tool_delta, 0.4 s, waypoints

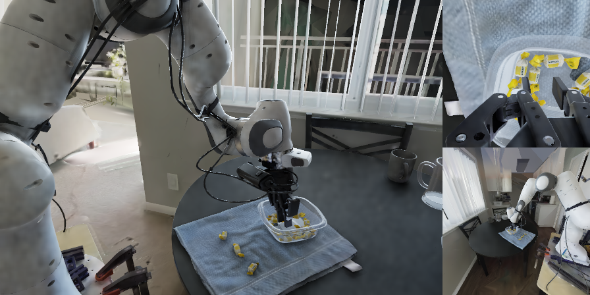R 180 543 685, 15 97 -18, -37 23 90, 30. Camera 602, 0 42 91, 100 0 0

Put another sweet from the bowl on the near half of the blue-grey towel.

R488497517501500500501
